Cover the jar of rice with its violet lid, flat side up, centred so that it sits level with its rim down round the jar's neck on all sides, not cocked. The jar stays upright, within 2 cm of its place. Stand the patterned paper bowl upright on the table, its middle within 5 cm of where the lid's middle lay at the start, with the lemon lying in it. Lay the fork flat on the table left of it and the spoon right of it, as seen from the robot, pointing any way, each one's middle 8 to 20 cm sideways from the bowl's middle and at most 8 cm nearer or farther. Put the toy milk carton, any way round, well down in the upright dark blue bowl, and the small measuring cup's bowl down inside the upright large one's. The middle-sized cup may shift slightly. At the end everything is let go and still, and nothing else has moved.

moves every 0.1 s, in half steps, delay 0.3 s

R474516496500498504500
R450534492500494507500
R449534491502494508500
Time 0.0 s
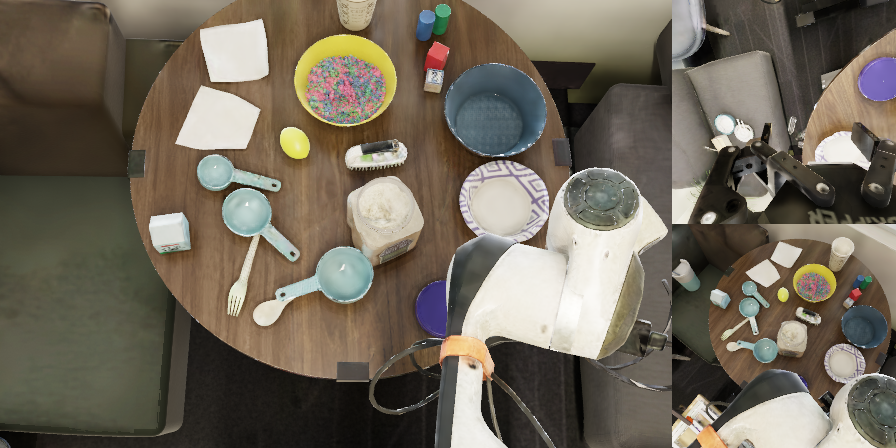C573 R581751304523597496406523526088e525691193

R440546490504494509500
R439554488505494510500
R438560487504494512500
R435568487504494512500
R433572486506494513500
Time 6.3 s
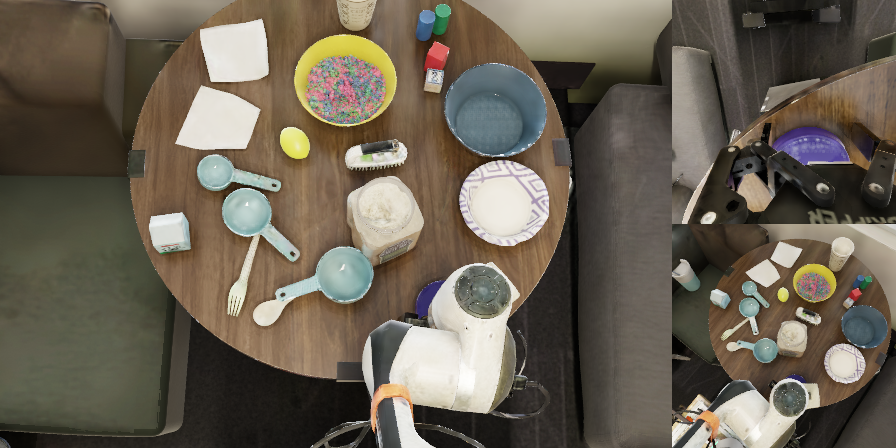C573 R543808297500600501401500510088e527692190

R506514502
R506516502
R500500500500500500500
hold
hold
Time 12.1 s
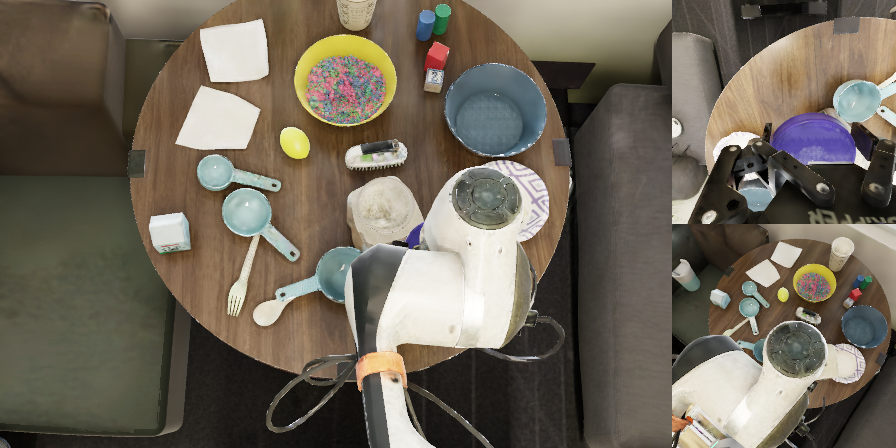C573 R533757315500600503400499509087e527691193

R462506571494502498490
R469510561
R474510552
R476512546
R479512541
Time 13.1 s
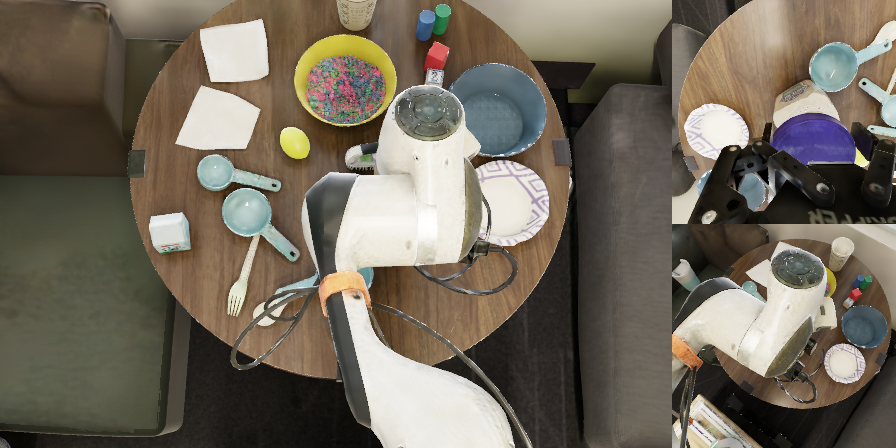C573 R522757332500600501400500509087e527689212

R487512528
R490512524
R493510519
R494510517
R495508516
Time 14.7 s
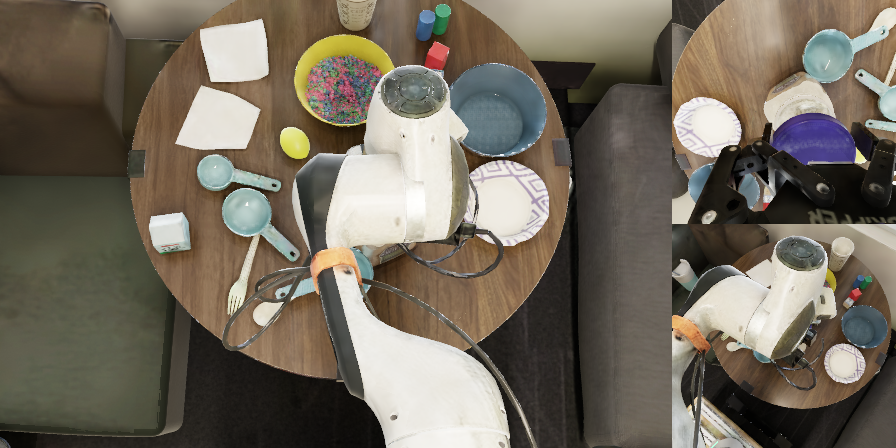C573 R519759337500600499401500510087e527689218

hold
hold
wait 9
R501516487510500499490
R499530478520500498490
R499532471520500498490
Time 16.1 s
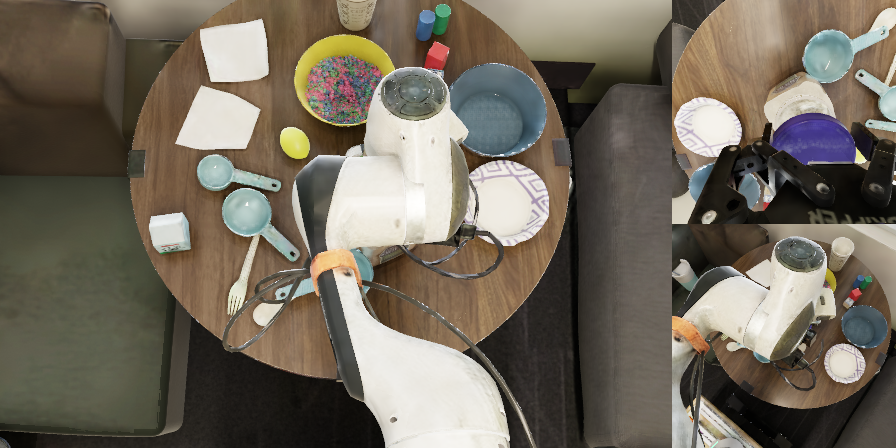C573 R519759337500600500401500510087e527689216

R500534467517500499490
R501530472513500499490
R500530481511500497490
R499526487508500498490
R500520493
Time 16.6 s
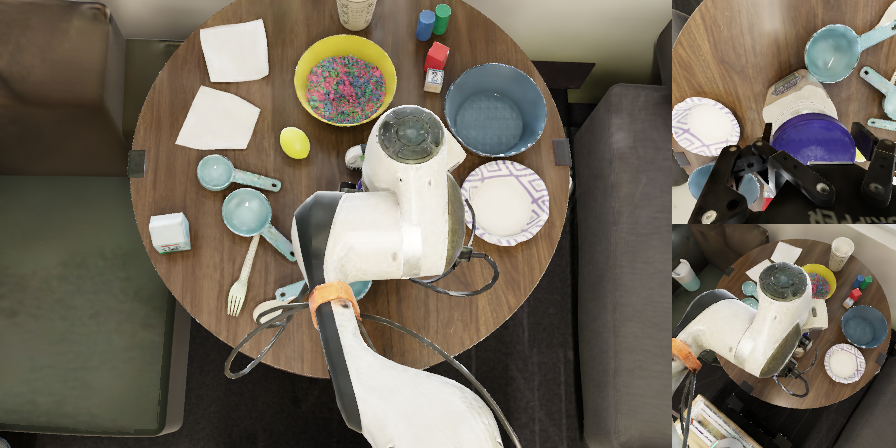C573 R519765334500599510401499510087e526689209

R499516497
R502516501
R501516503
R501516503
R500510504
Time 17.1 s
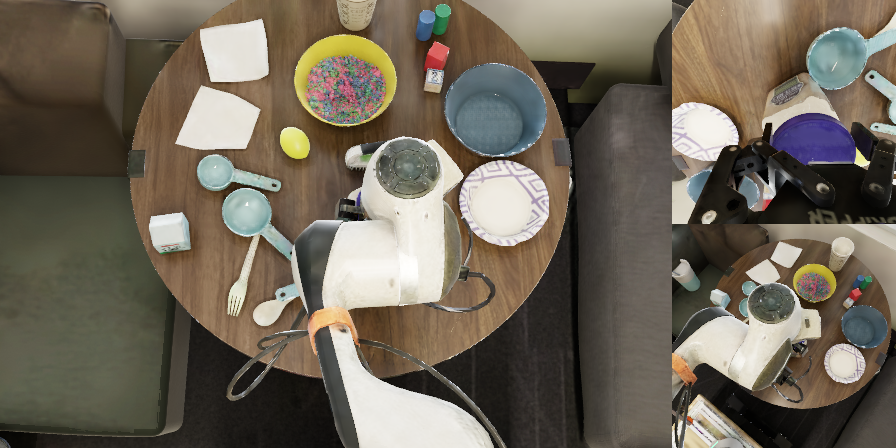C573 R519769333501599513400499510087e526689204

R500506504
R500502504
R500500504
R501500506
R501498506
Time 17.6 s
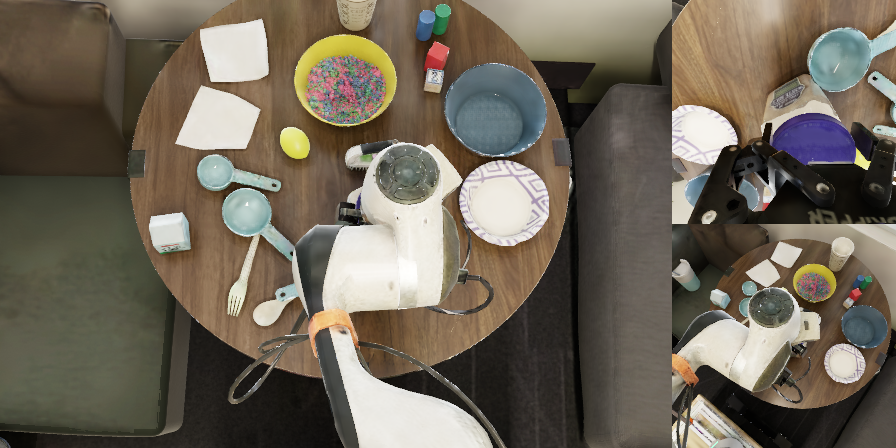C573 R519771333501599514400499510087e526689204

R500498504
R500498504
R500498504
R501498506
R501498506
R501498506
R500500504
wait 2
R498500506
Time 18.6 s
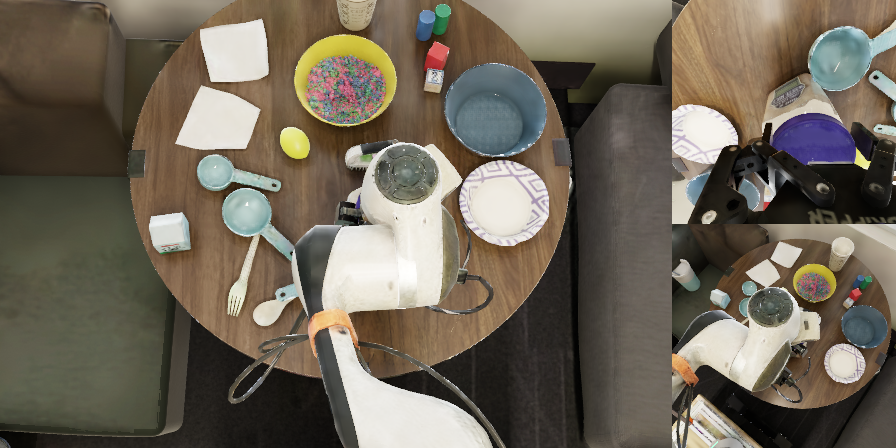C573 R519771333501599514401500510087e526689205

R499500509
R499500513
R500502514
R500502514497500501490
R501502513494500501490
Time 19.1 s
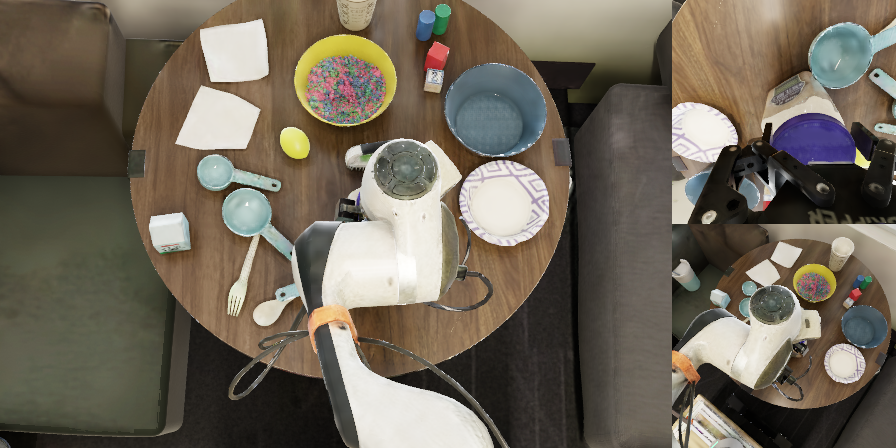C573 R519771334501599514401500510087e526689206

R500502507487500501490
R502504501482500503490
R503506499480500502490
R502506497479500503490
R502508497483500504490
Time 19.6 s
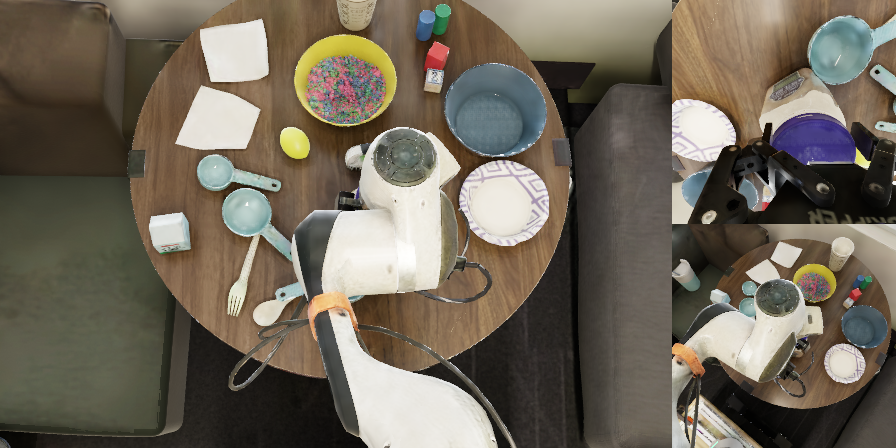C573 R519772336501599510400500510087e526689210

R503508495486500503490
R502508494491500504490
R503508492493500503490
R503508492
R503510492
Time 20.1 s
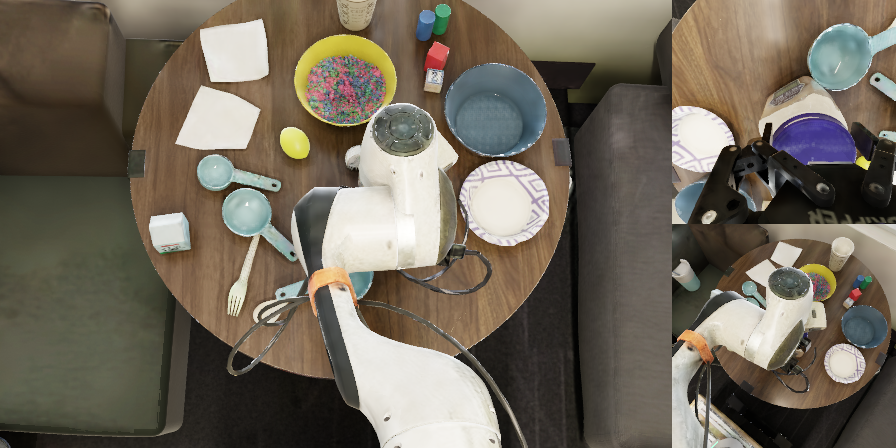C573 R519773336501600502400501510087e526689216

R503510492
R503510492
R503510492
R503510492
R503510492
R503510492
R503510492
R503510492
R503510492496500502514
R503510492
R503510492
R501508491
R500502493
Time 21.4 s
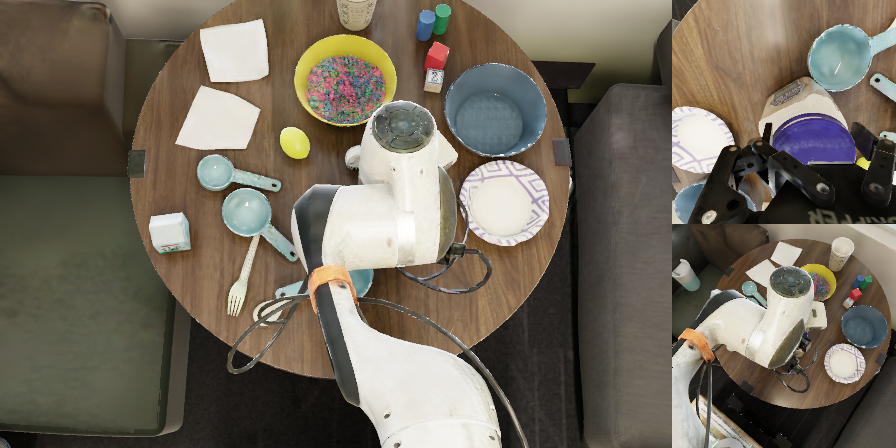C573 R519773336501600501400501510088e526689216

R498498492
R500498493
R499498494
R499498494
R498498496
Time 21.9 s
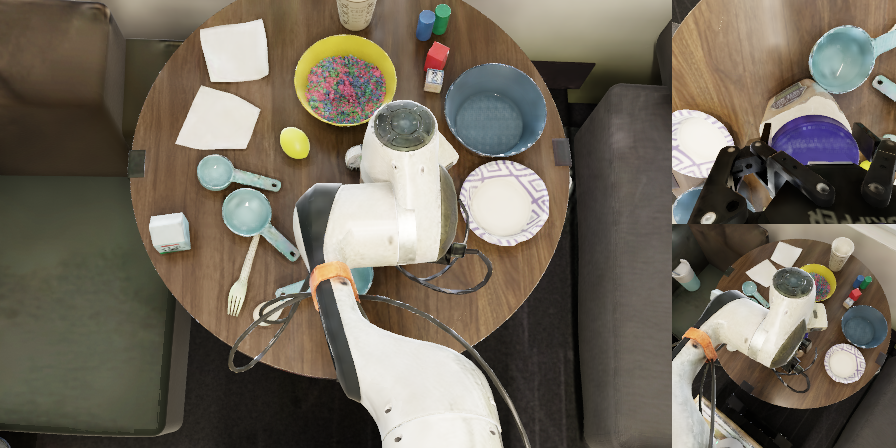C573 R519775335501600500401501510089e526689217

R497494486
R496492476
R496476476
R495462478
R474448486506498502500
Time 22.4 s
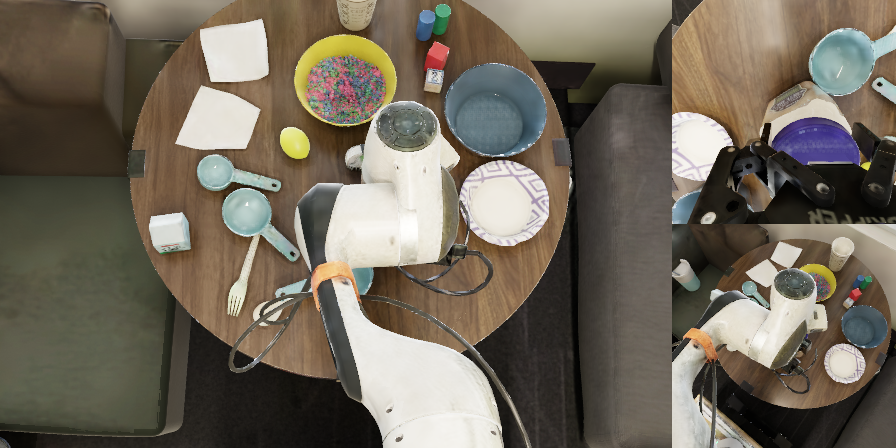C573 R519775335500600499401501510089e527689217

R451438491508496503500
R427444496511494502488
R408450499512492500488
R399460503512494500491
R396466503512496500500
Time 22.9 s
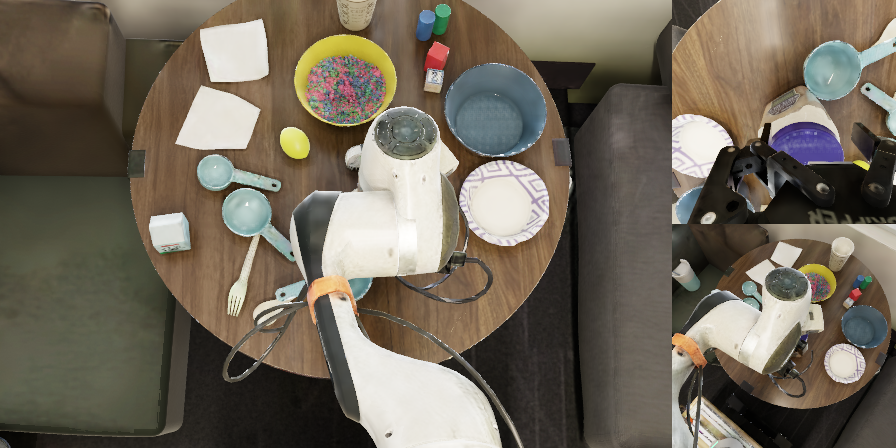C573 R516769331499600501400499509087e526689212

R398470509512498500500
R398470511513498501500
R396476515515498502500
R396480515515498502500
R394484514516498501500
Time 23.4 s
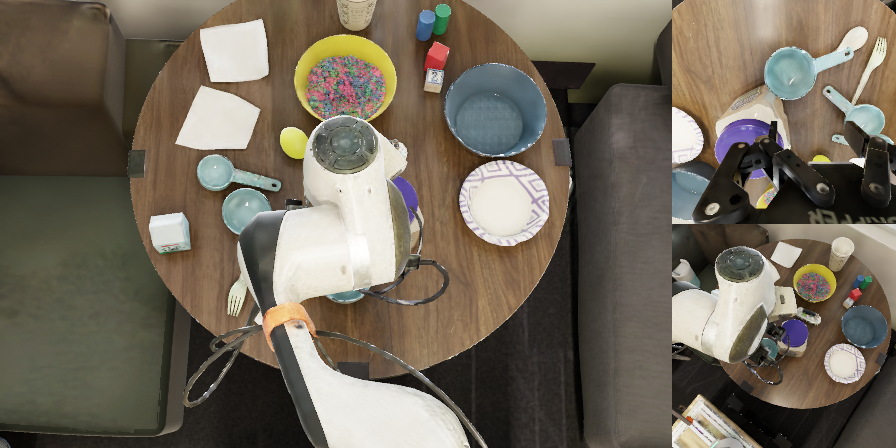C573 R499763330498600506400498502077e525689208

R393492515516498501500
R392498517516498501500
R394504518513498501500
R396514519514498500500
R397520520514496500500
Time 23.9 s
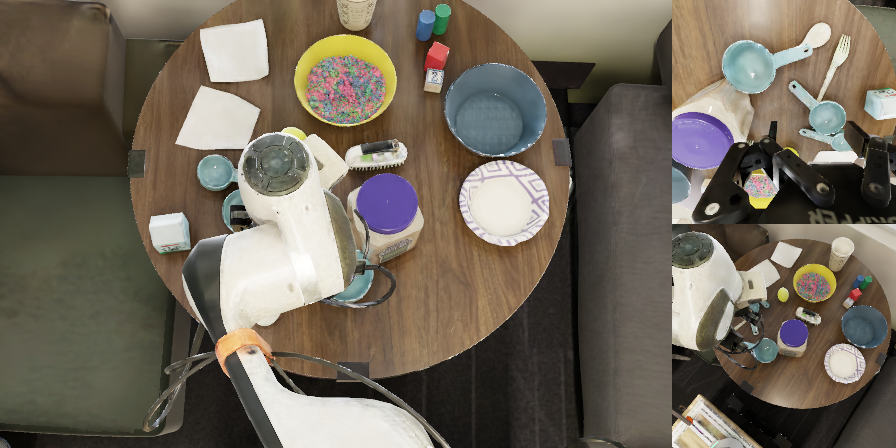C573 R480761329497599513400497497077e523689208

R399524521515496498500
R401530523515496498500
R402534521515496498500
R402538521515496498500
R429526519514500497500
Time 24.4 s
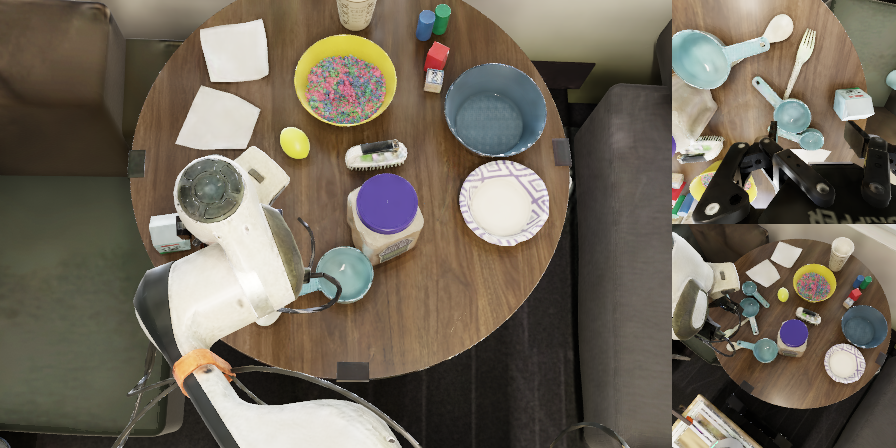C573 R462764329495598519400496492077e521689211

R429530519514500500500
R427530522514498500500
R423532520514496500500
R430530517513498499500
R439530518512498500500
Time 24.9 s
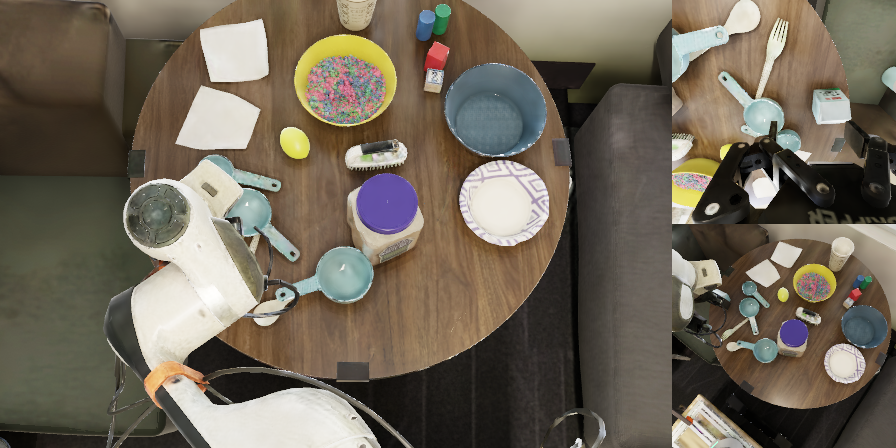C573 R448771330495597524401497489077e519689216

R448526522512498500500
R455522523512498500500
R458520521512500500500
R460516518511500502500
R463512517509500501500
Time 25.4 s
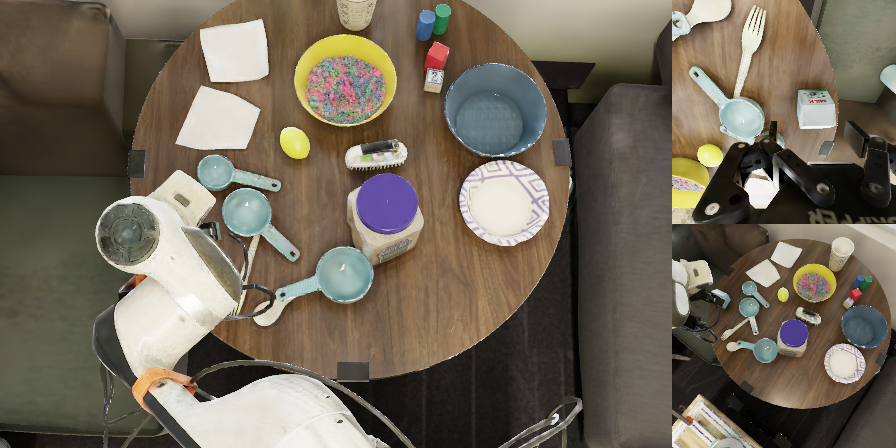C573 R439778331495596528401499486077e516690221

R465510514508500503500
R467510515508500503500
R464508515508500503500
R468506513509500501500
R471502512508500503500
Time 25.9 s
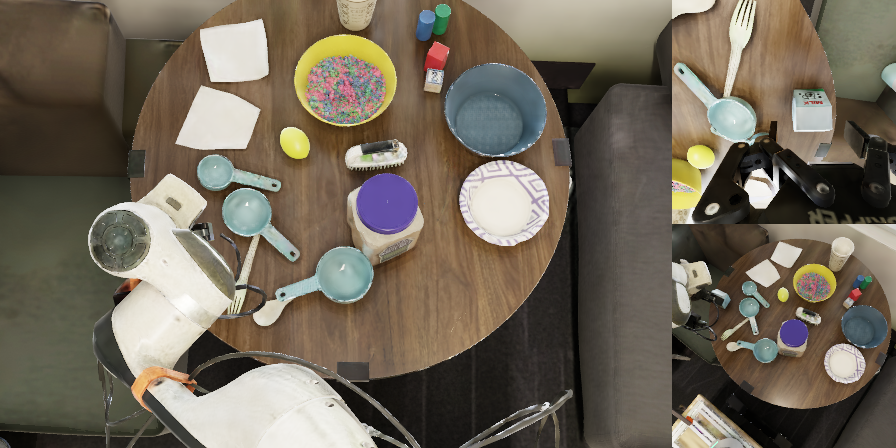C573 R436782332495595530401499485077e515691225

R474498512508500503500
R476494511508500503500
R477494509506502502500
R477494509506502502500
R480496509
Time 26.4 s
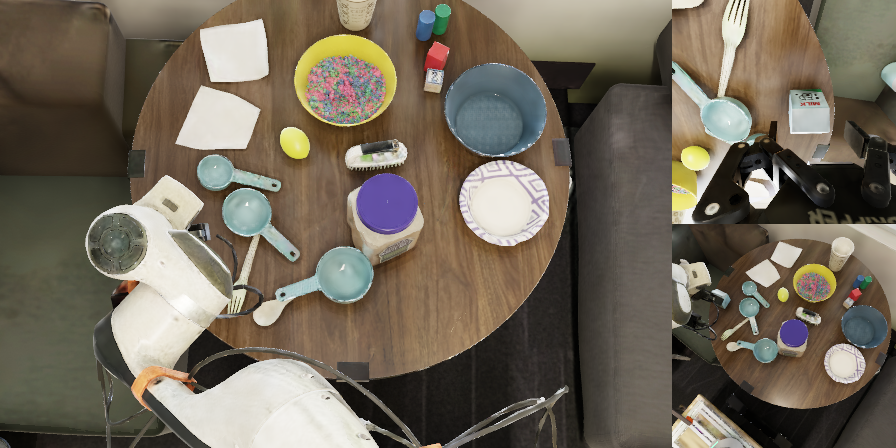C573 R435783333495595530401500484077e515691226

R486498508
R492498505
R498500503
hold
hold
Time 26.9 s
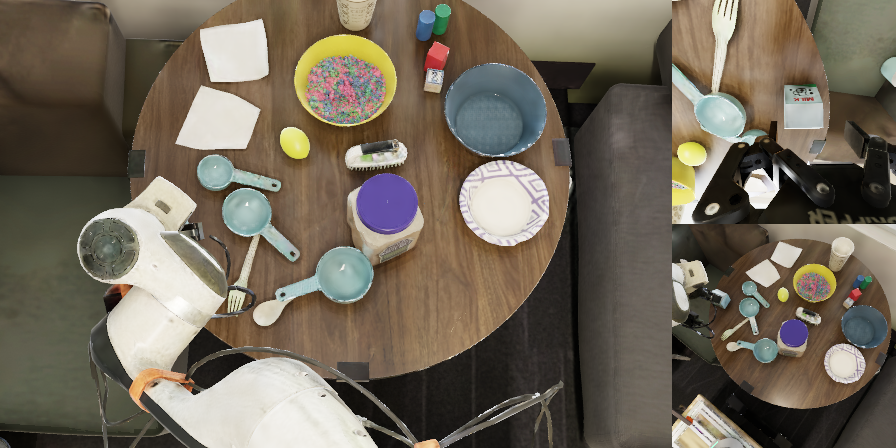C573 R432783334494594533401499485077e515691227

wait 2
R504524509
R503544518500504500500
R502558523
R503552521500504500500
R504546519
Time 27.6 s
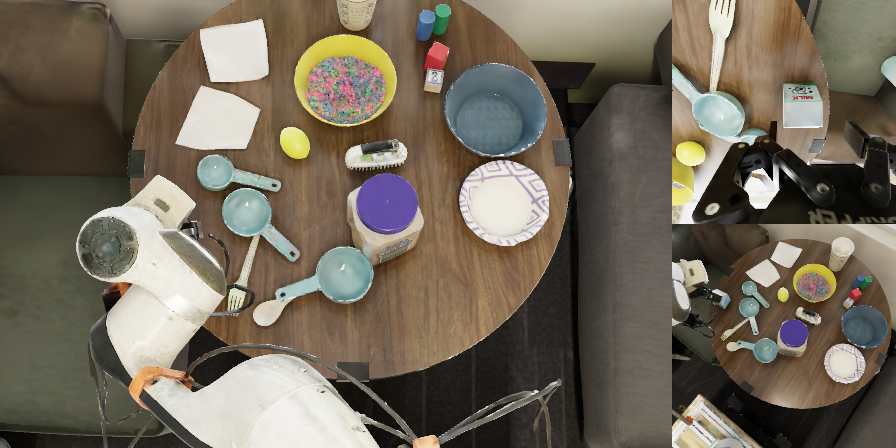C573 R432784335495594533401500486077e514692229

R505536518
R505530515
R506526513
R505518510
R505516510
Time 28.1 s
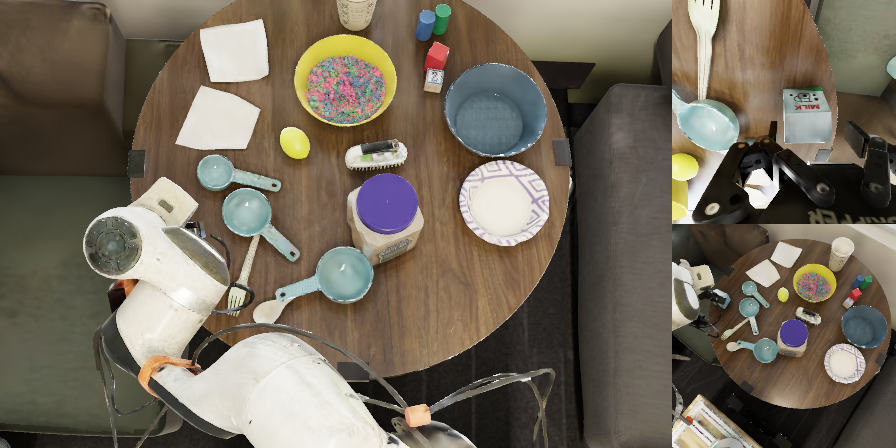C573 R431793338495594533401500487077e513693235

R505514510
R505516510
R504512509
R505512508
R504512509
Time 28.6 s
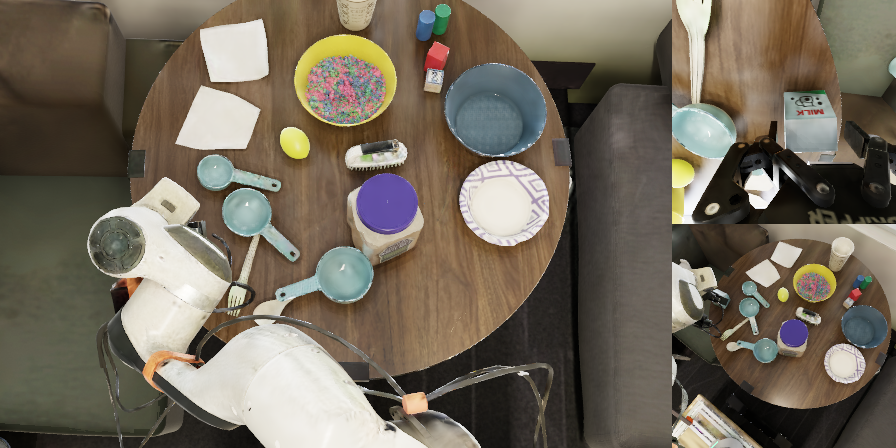C573 R431796339495594533401500487077e513694237

R505508508500502500460
R505504508500502500460
R504502505500502500460
R504500505502500501460
R504500505500500500460
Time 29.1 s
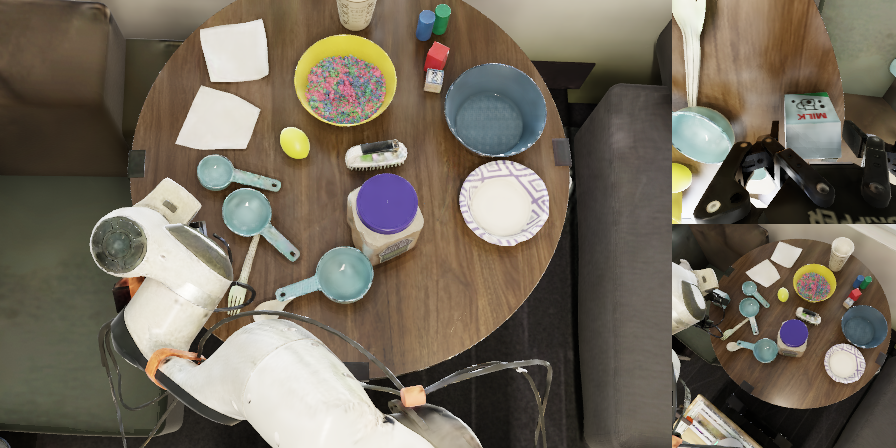C573 R431798339495594533401500487068e512695239

R505502503500500500460
R505500503500500500460
R503500502500500500460
hold
hold
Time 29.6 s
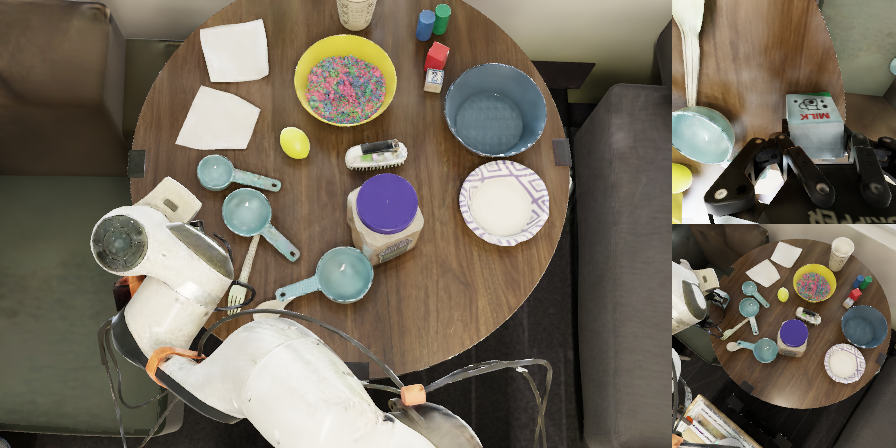C573 R432798340495594533401499488053e512695239

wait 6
R503470499
R504440500
R522400507
R544368509
R581364518
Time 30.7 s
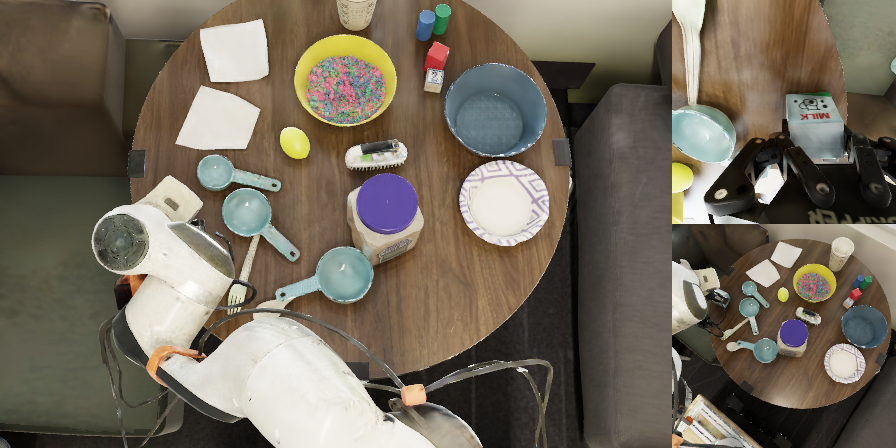C573 R431797341495594534401499488053e513694237

R608374523
R614410525
R609440522
R598460517497498498490
R568478505
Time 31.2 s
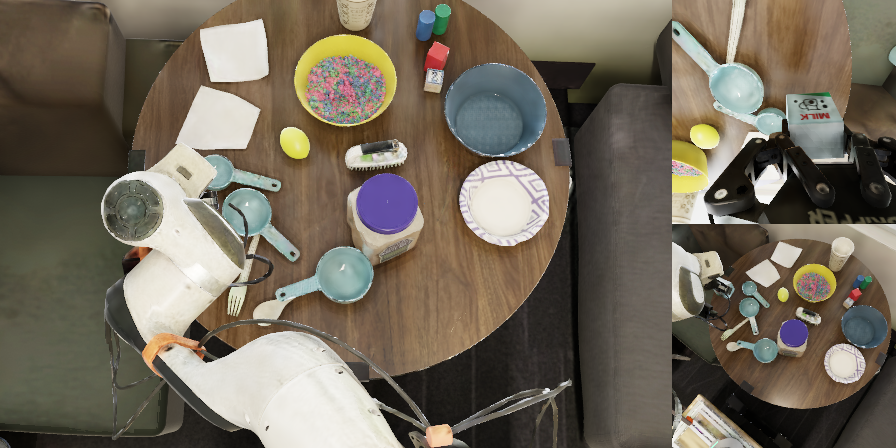C573 R441777346495594535401499488053e516692231

R567482502496498500490
R574484502494498498490
R588480506494498498490
R573482501
R574482502
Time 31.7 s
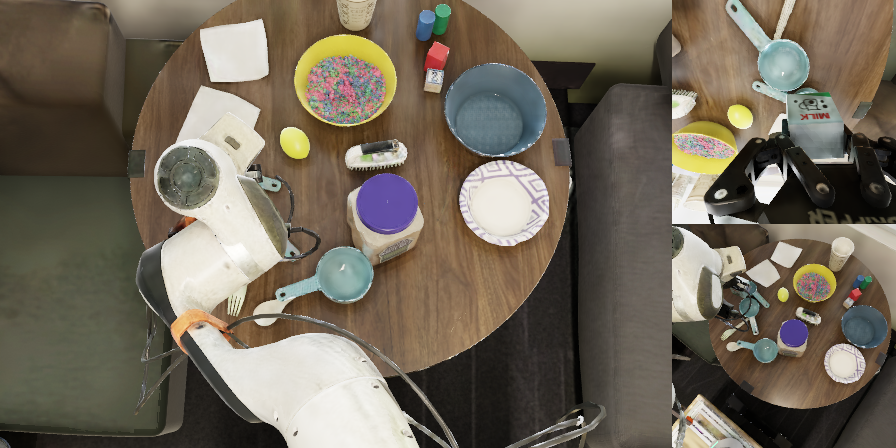C573 R458770353495593535401499487053e519691227

R574482502
R586480507
R567482502
R571484504
R572484505
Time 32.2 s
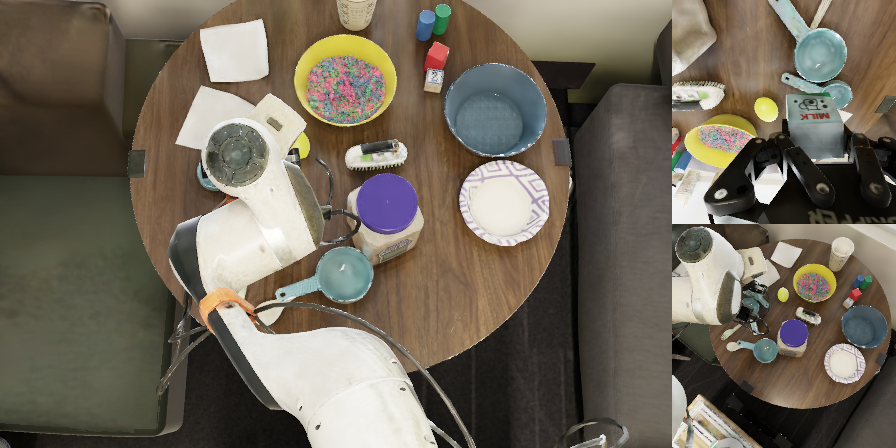C573 R472767358496594535401500487053e521690226

R581484511
R565484506
R566484508
R568486512496496502490
R578486516495496504490
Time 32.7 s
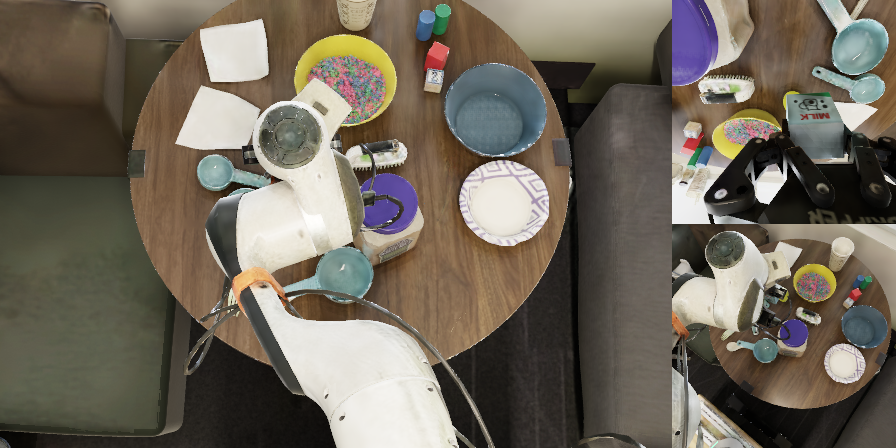C573 R487766363496594535401501487053e523690226

R561488512495498504490
R563490516495498504490
R564494519496498502490
R574496525496496502490
R557498522493498503490
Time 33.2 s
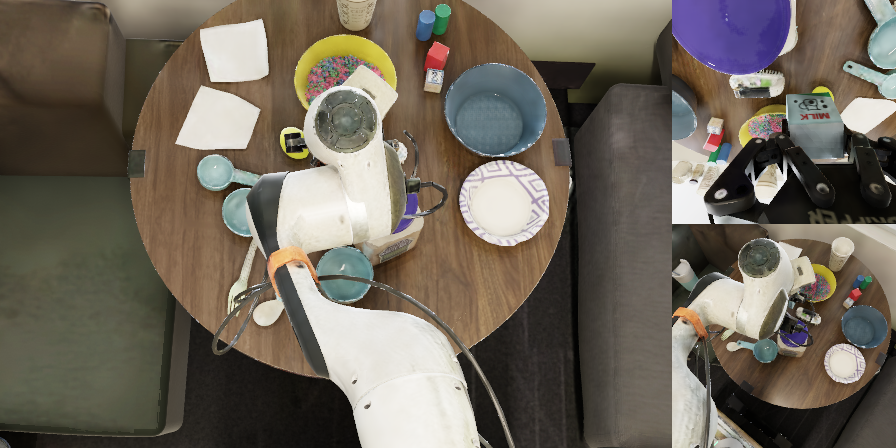C573 R500765366496593535401501487053e524690226

R559500526495498504490
R563502528495498504490
R572502531495496504490
R557502526495496504490
R558504527495496504490
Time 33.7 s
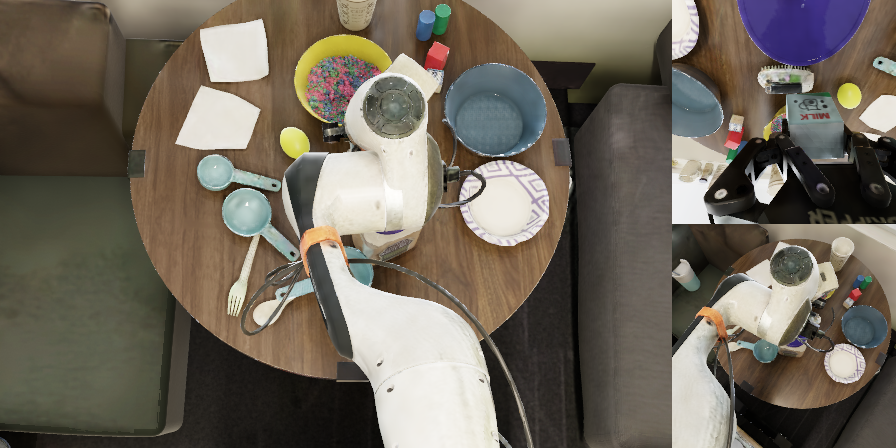C573 R514765371497594535401501487053e526691229

R562506529495498504490
R571508533495498504490
R557504526497498505490
R558506527497496505490
R562508529497496505490
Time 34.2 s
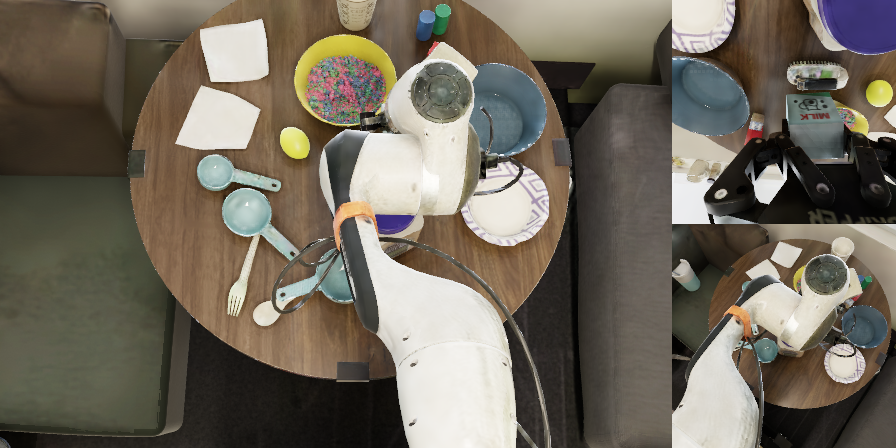C573 R528767376497594535401502486053e529692234

R571510533497496505490
R556508528496498507490
R559510530496498507490
R561512531497498505490
R570514535497496505490
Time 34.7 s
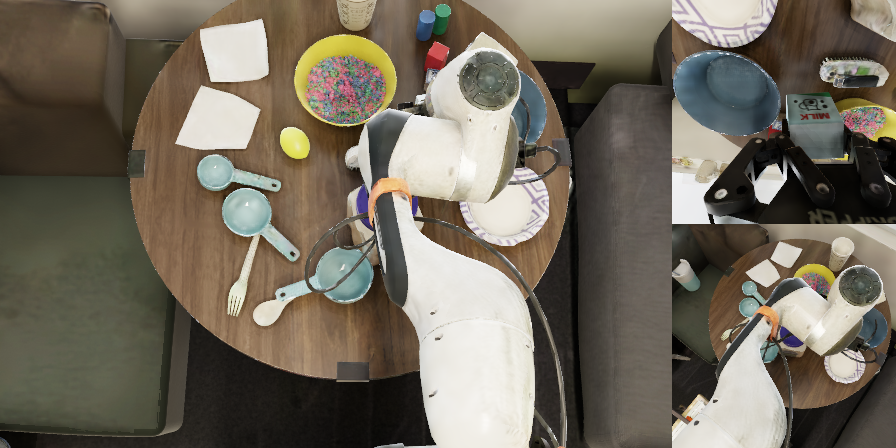C573 R541769380497594535401502486053e531694239

R555512530497496505490
R556520531496496507490
R556528531496498507490
R564534533498498506490
R548526528498498506490
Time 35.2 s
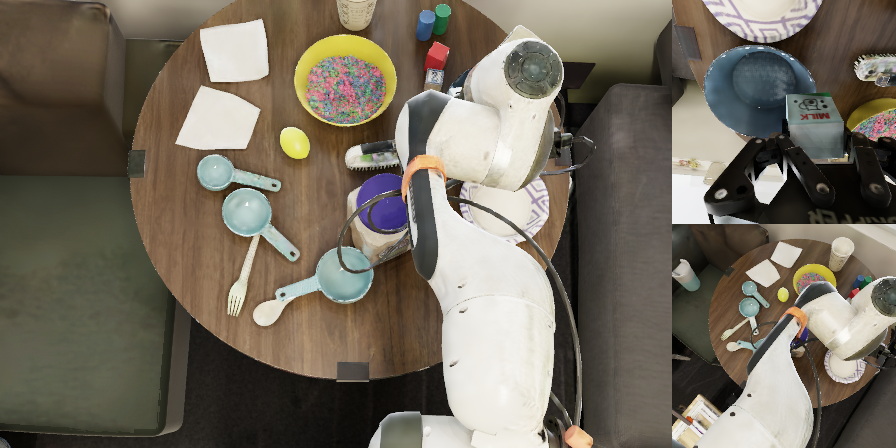C573 R554773385497594534401502486053e535697246

R542540527498498506490
R533550526498496506490
R531558526501496506490
R526550526501498506490
R518544521
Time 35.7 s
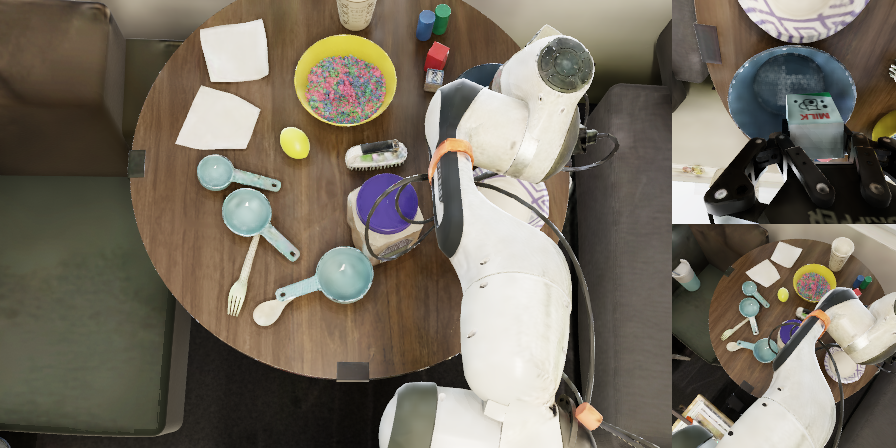C573 R565781388496595532401501485053e539701253

R508536517504500505490
R503530514504498505490
R499524509504498505490
R498520506504500505490
R498514503
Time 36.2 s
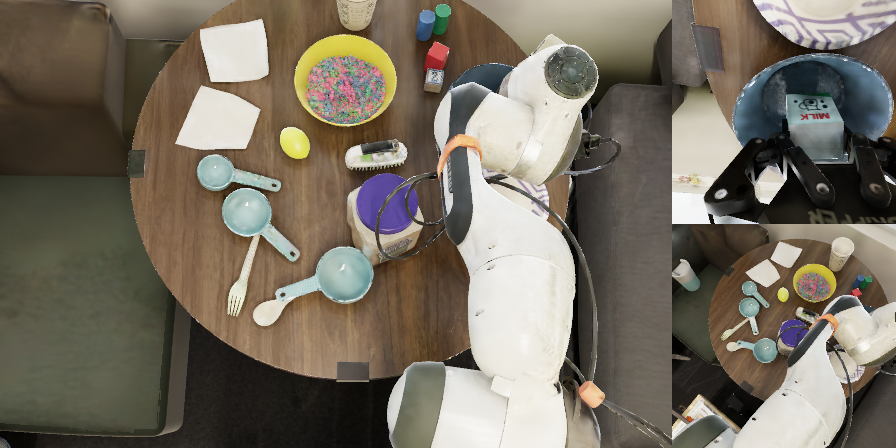C573 R569791391496595531401501485053e541704257

R497512501
R496514500
R496514500
R496516500
R496512500
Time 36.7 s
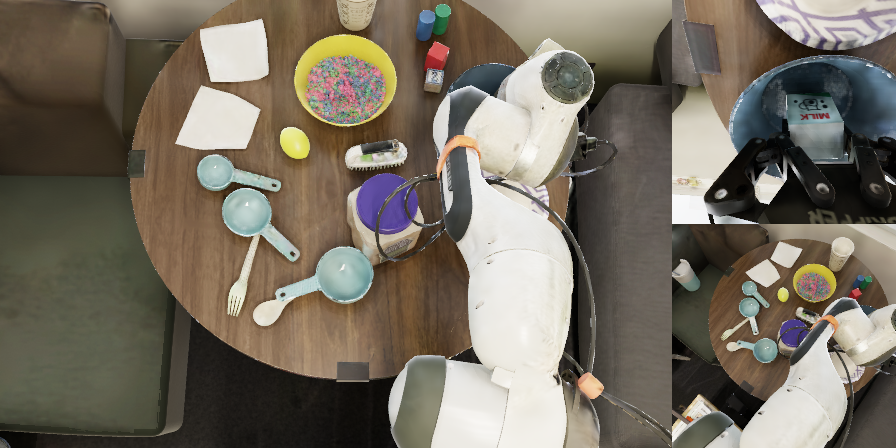C573 R569795392496595532401501485053e541705259

R496506500
R496504500
R496504500
R497504498
R497504498
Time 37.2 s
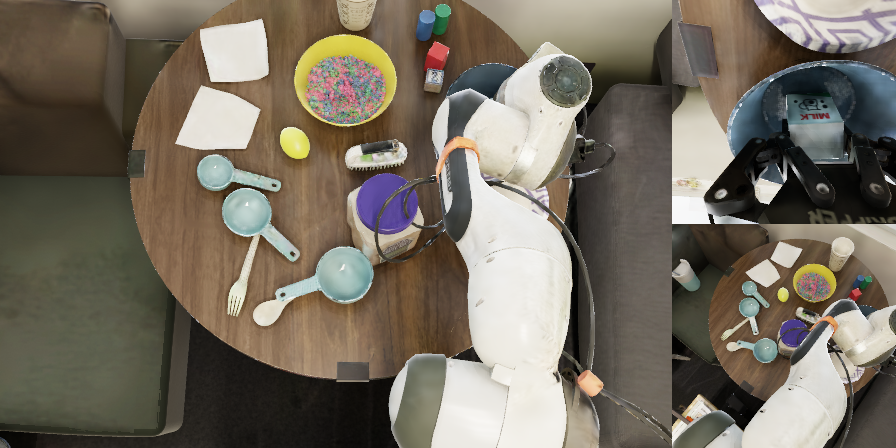C573 R569797392496595532401501485053e541706259

R495504497
R495502497
R495502497
R495504497
R495502497
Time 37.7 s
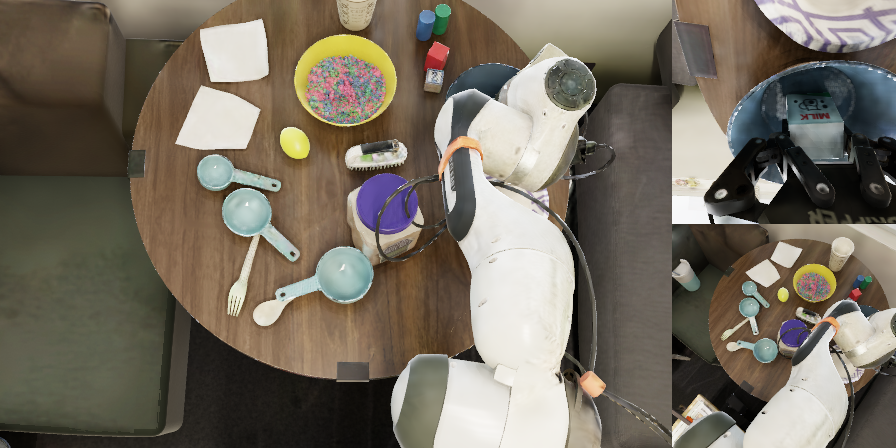C573 R569797392494594533401499485053e542706259

R495502497499498502518
R495502497497498501518
R495502497497500501518
R499500497498500499511
R506494502
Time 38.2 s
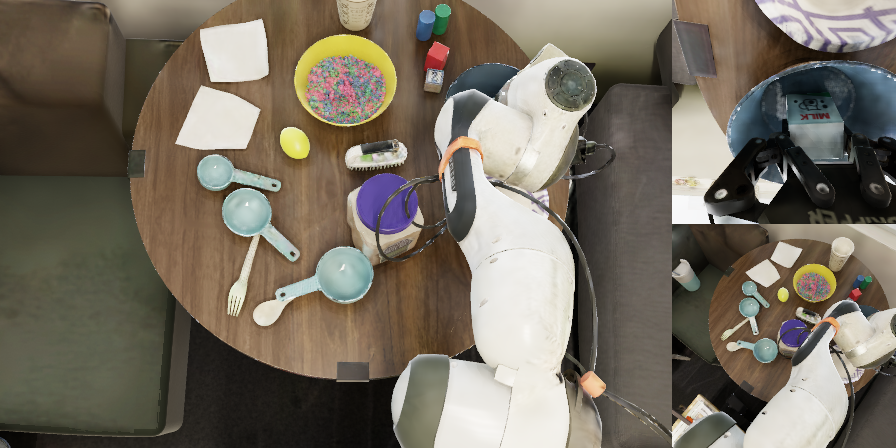C573 R569797392494594533401499484056e542706259

R508490503
R508490503
R508490503
R508492503
R506494502
R503498499
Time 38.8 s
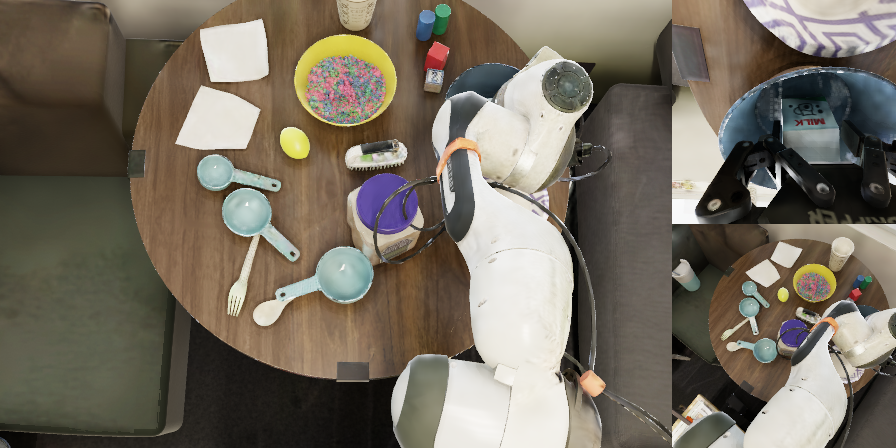C573 R568798391493594533401499484071e542706259

hold
R503464483492496502500
R507426467486492503500
R524400444476484508470
R537390426470478510470
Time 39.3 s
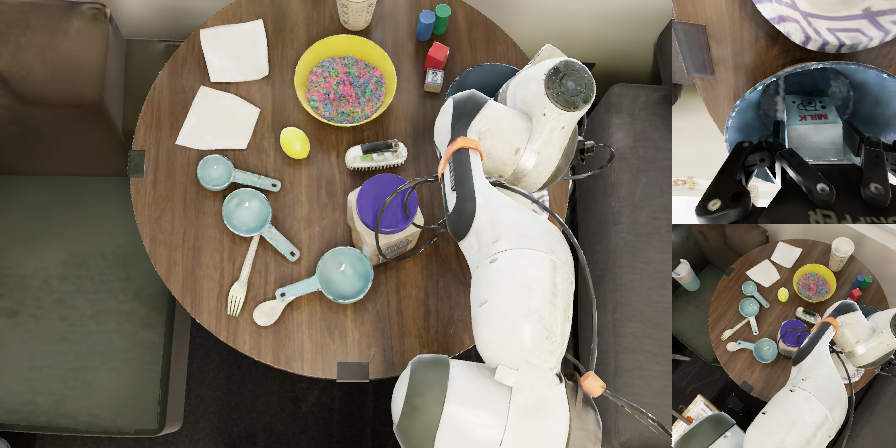C573 R568797392493594533401499484071e542705259

R555422421471476512473
R563460426473476513483
R561494437475478513492
R559520445477478514500
R552534455479478515500
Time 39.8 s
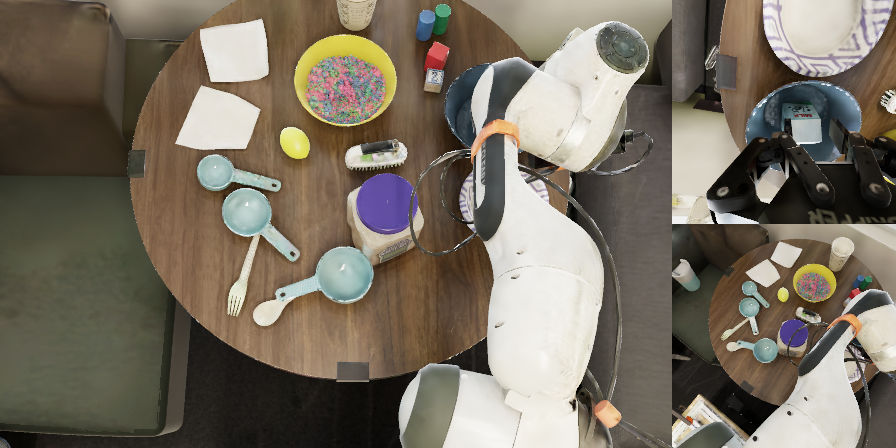C573 R575779377485598514404489475040e545704256

R547540463482480514500
R538534477485484512500
R527534487488486511500
R519534493491488511500
R512532496492490509500
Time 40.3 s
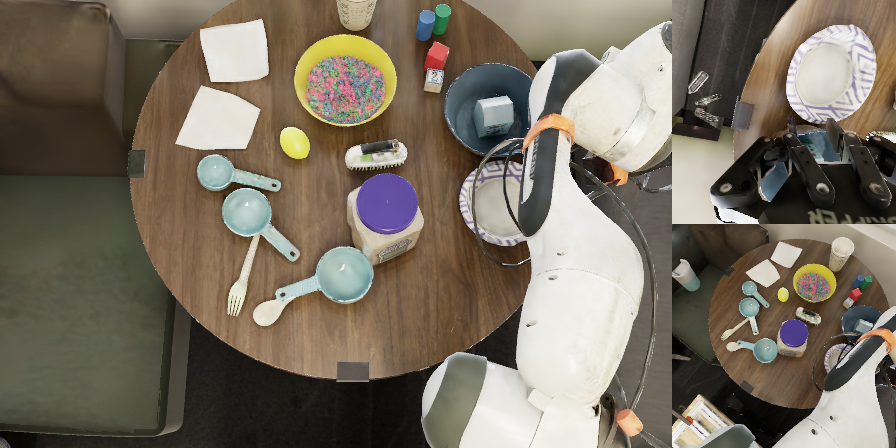C573 R584781365477597498408478468040e550707257

R511530497493490507500
R510526499496492507500
R510524499497492505500
R510522499497492505500
R511522497497492505500
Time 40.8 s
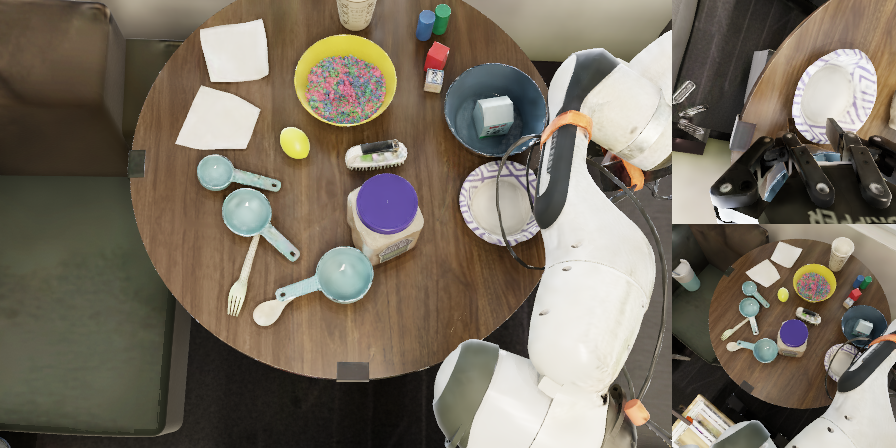C573 R587786361473596490411471465040e553711261

R511522497497494505500
R511518502498494503500
R508514505
R506510509
R506508509
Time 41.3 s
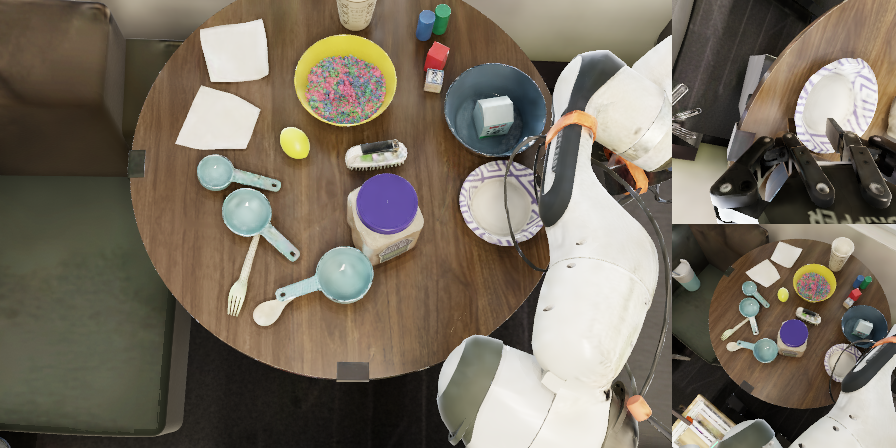C573 R588789359470595487413467463040e555712262

R506508509
R505508508
R504508505
R503504502
hold
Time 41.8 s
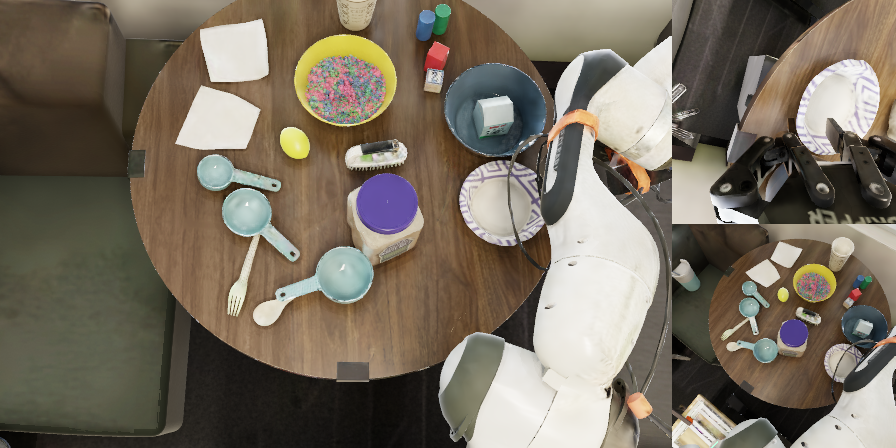C573 R588790359470594486414467462040e555713263

hold
hold
hold
hold
hold
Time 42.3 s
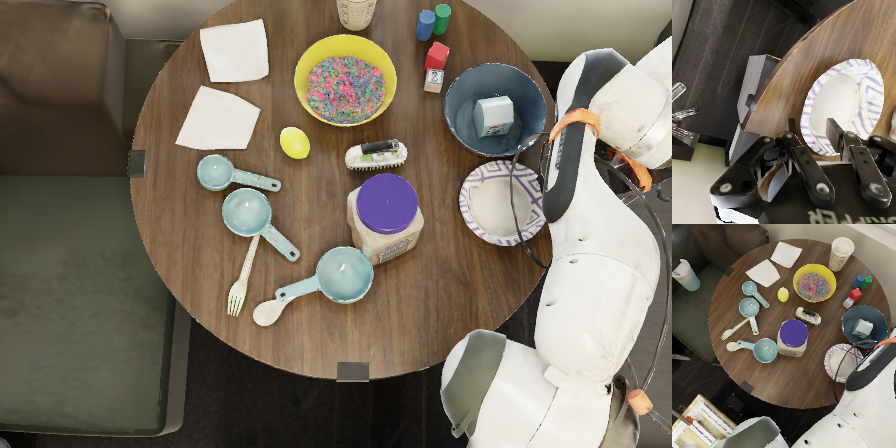C573 R589791360470594486414467461040e556714264

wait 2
R492518497
R485534498
R482544498
R486540500
R490538501
R493534500
R493530500
